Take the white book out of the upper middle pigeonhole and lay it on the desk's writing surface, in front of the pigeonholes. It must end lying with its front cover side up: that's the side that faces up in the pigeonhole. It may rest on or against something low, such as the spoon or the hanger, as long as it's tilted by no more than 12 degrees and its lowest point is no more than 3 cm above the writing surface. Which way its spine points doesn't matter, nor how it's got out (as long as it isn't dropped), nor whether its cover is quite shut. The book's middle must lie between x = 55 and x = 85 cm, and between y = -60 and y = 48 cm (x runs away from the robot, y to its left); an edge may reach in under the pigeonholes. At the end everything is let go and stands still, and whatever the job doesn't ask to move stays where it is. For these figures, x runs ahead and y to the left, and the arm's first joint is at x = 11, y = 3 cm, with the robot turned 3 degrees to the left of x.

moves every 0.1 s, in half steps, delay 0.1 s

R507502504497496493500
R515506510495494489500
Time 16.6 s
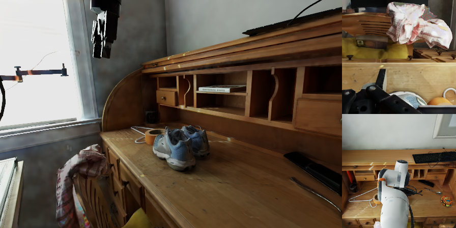C512 R452486369478598499442488581088e362402313

R535514523489486473500
R552522534483478460500
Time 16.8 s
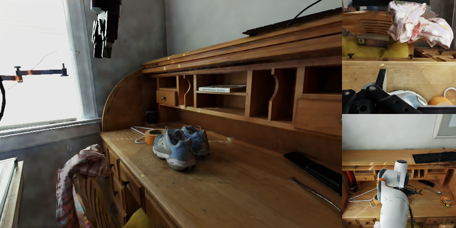C512 R453486370482598497440491579088e362402314

R562528544480472451500
R566530549477470444500
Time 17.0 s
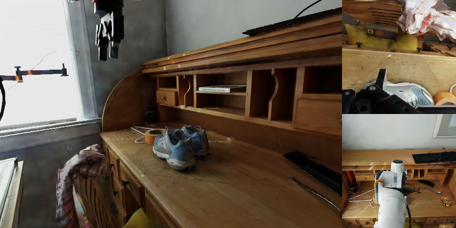C512 R458488373494599492434502575088e362401315

R568530550478470442500
R568530550478470442500
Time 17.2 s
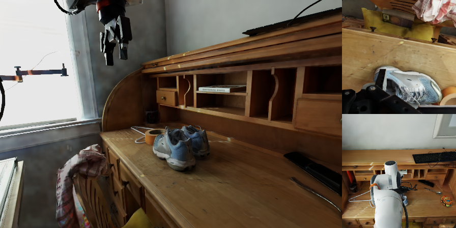C512 R462490376506599487430513570088e362401316

R568530550478470442500
R568530550478468442500
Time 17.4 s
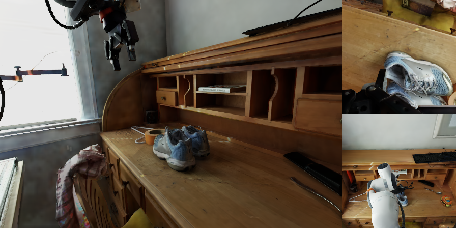C512 R467492380522596483428528563088e362401318

R571530549478468442500
R572528547478470442500
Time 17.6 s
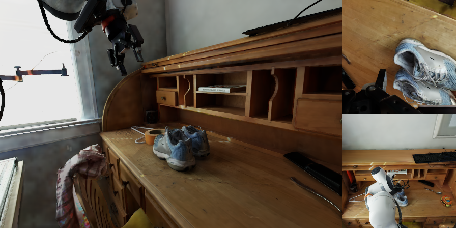C512 R474494385542588479428546552088e362400321

R573528546480470443500
R573530549480470443500
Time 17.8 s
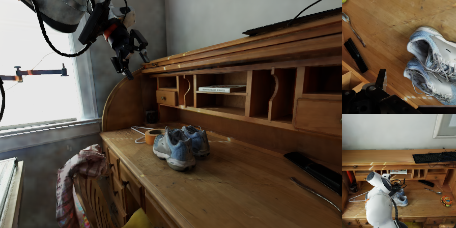C512 R479495388557579477433560543088e364400325

R572530550481470445500
R572532555480468446500
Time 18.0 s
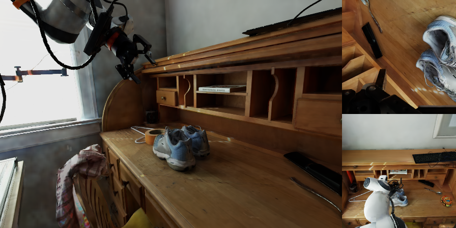C512 R485497391570568478440573534088e366399330

R572532557482468447500
R575530561484468448500
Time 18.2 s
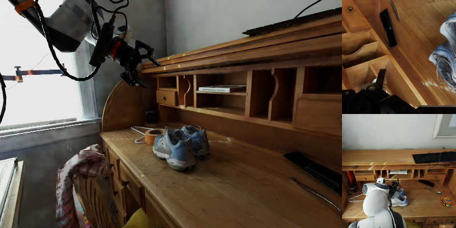C512 R488499393578559480446580526088e369399334

R580524565483470446500
R582522568483470446500
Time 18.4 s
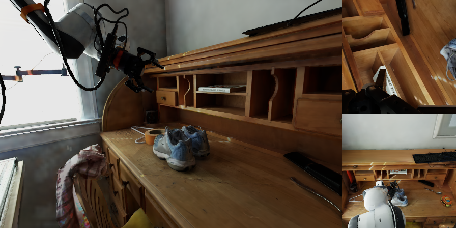C512 R494501397589543485459590514088e377399338

R577522568485472450500
R571524564487474455500
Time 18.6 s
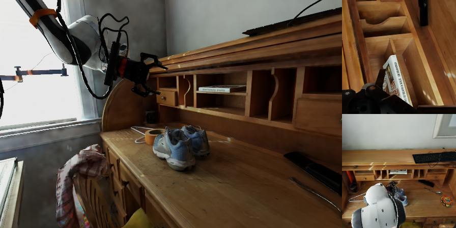C512 R498502400594532489469595508088e383400341

R557520552492480466500
R543516540495486475500
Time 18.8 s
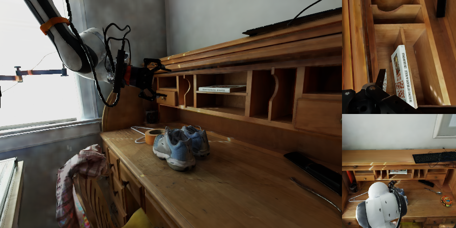C512 R503504405598518496482598501088e393402345

R529508529500492486500
R517498521503496492500
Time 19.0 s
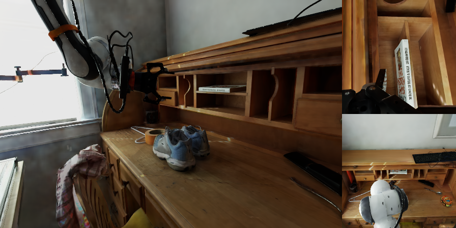C512 R505506406599514498485599499088e398403347

R510492514503498495500
R507490512503498495500
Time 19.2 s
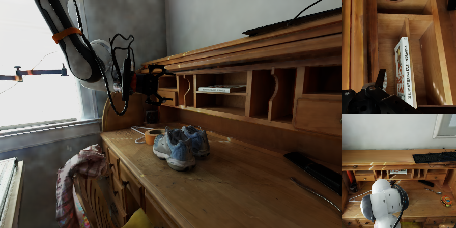C512 R506507407599514498486599499088e399404347

R504490508
R504492508
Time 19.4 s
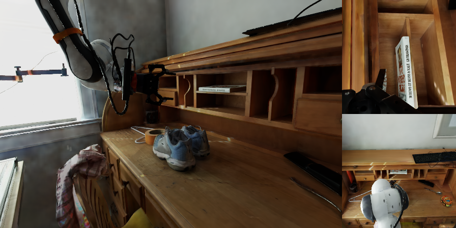C512 R506506408599513498487599499088e399404347

R504496505
R503498502
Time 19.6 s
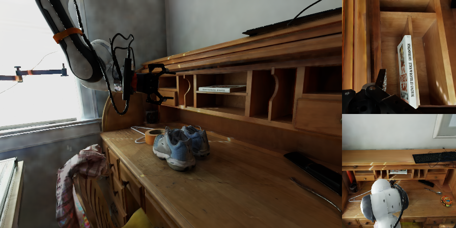C512 R506505408599512499488599500088e399404348

hold
hold
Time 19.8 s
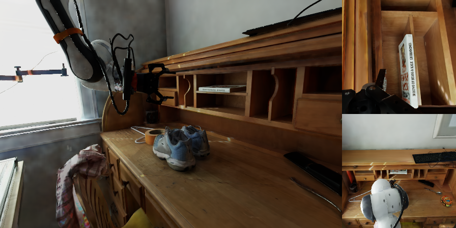C512 R506505408599512499488599500088e399404348

hold
hold
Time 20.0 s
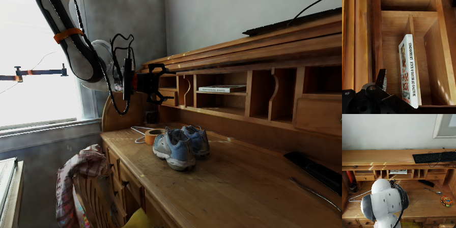C512 R507505408599512499488599500088e400404348

hold
hold
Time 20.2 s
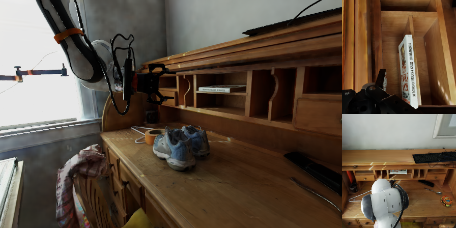C512 R507505408599512499488599500088e400404348

hold
R514502500500498500494
R529504500499498497494
R568512499500494493481
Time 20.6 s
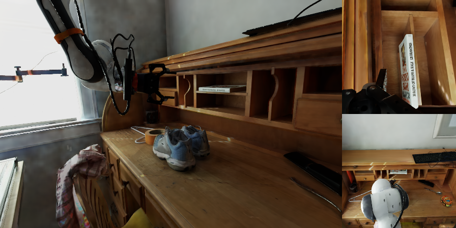C512 R507505408599512500488599500084e400404348

R600522497499492490486
R629532494501490488471
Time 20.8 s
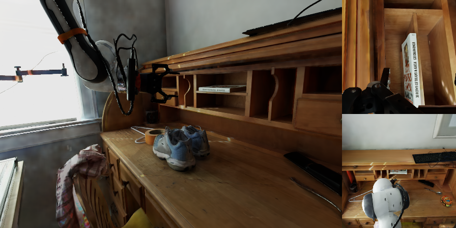C512 R511505409600509502491600500075e403405348

R645540495501490488481
R641540500502492489473
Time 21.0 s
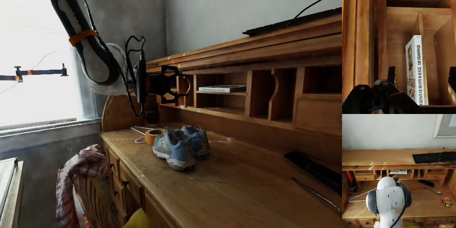C512 R523506407600504506496600500060e411408348

R635536506501492491481
R618528511501494496489
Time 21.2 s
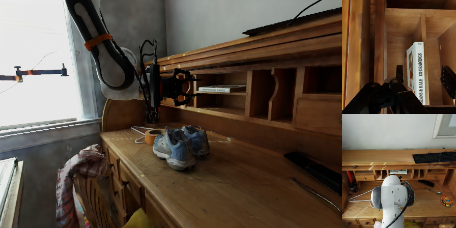C512 R533509407600501508499600500042e419412348

R605518515
R588512515
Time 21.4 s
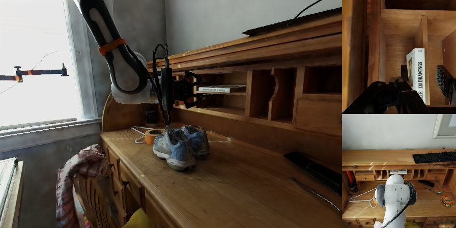C512 R539509407600500509500600500041e423415348

R575510516
R556510513
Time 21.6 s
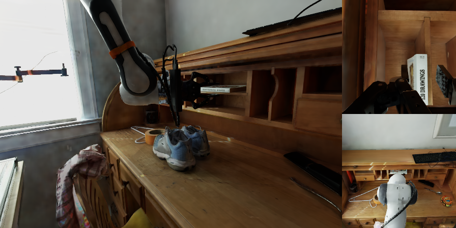C512 R546510408600499509501600501040e427418349

R541510510
R525510509495498504500
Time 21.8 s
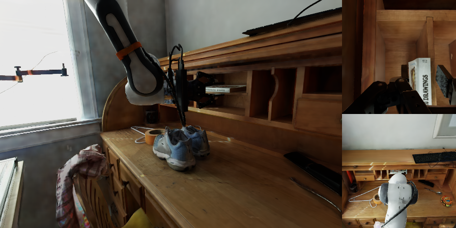C512 R550510408600498509501600502040e429420349

R513510506493498503500e500506514
R506508506493498503500e496502514
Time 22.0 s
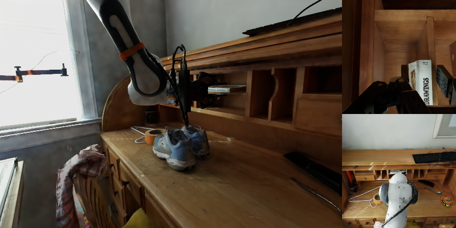C512 R552510408600498509501600503040e430421349

R503508507493498503500
R501506510495498504500
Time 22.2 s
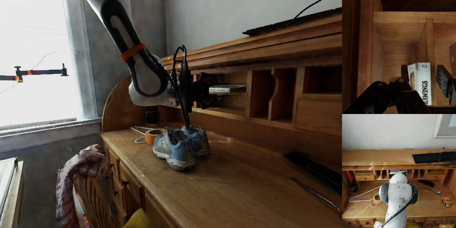C512 R552510408600498509502600502040e430421349

R499504509495498504500
R500502507
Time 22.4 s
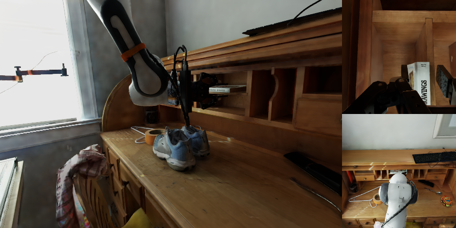C512 R552511408600499509501600502040e430421350

hold
hold
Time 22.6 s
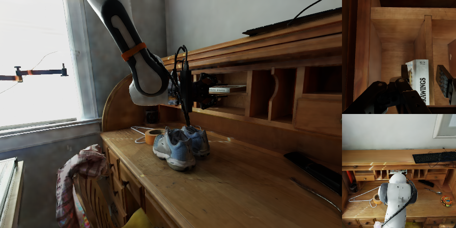C512 R552511409599500510500600501040e430421351

hold
R498498496
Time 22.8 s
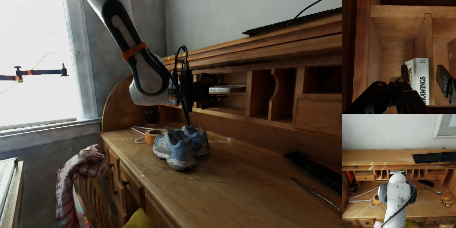C512 R552511410599500510500600500040e430421351

R498498496
R498498496
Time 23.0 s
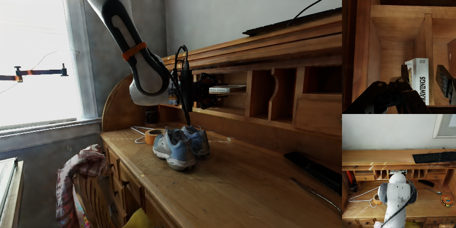C512 R552511410599500510500600500040e430421351

R498498496
R497498498
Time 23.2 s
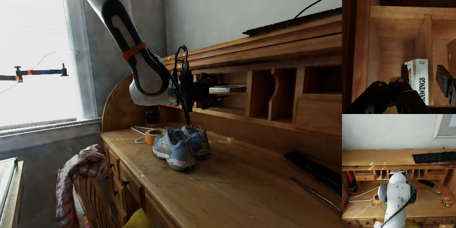C512 R552511409600500510500600500040e430421351

R498498499
R497498501
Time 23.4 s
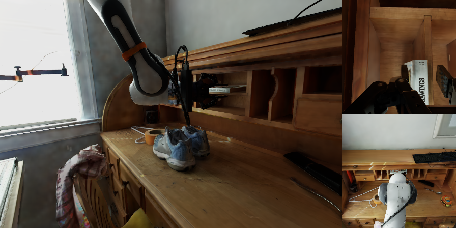C512 R552511409600500509500600500040e430421351

R497498501500500500460
R497498501500500500460
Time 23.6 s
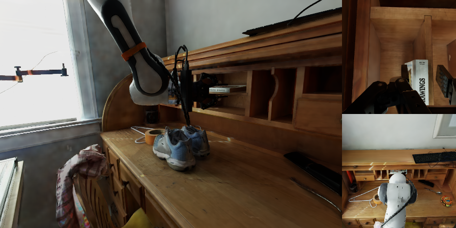C512 R552511409600500509500600500038e429421351

R497498501500500500462
R498500499500500500472
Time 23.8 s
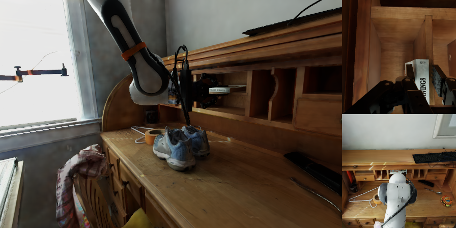C512 R552511409600500509500600500024e429421351

R498500499500500500481
R498500499500500500483
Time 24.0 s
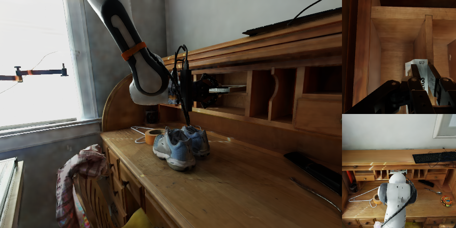C512 R552511409600500509500600500017e429421351

R498500499500500500483
R498500499500500500483
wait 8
R495500497
R492500494
R482498488
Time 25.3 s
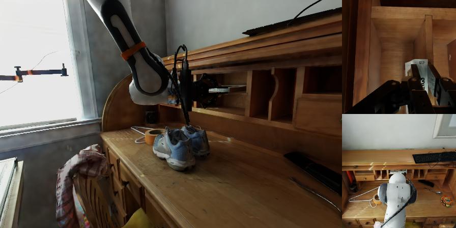C512 R552511409600500509500600500017e429421351

R474498481
R469498477
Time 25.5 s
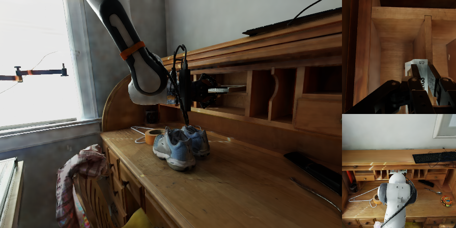C512 R551511409600501510500600499017e428420351

R469498475
R475498476
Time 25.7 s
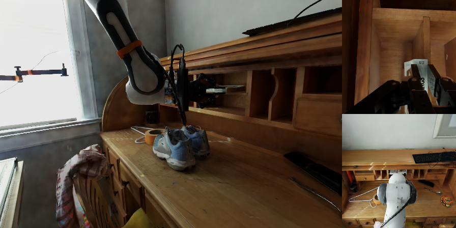C512 R548511408599501510499600498017e427419350

R481498478
R489498483505502496490e489492505
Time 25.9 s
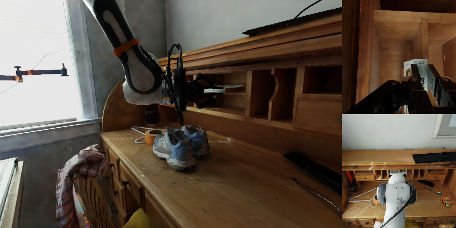C512 R546511407599502510499600497017e426418350

R494496487507502497490e491496506
R499496490505500496490
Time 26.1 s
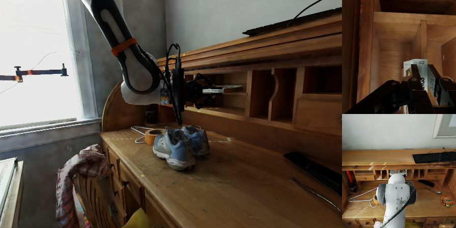C512 R546511406600502510499600498017e425417350

R500496493505500496490
R502496494505500496490
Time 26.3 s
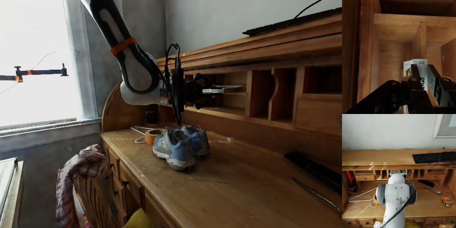C512 R546511405600502510499600498017e425417350

R502496497505500496490
R503496499505500496490
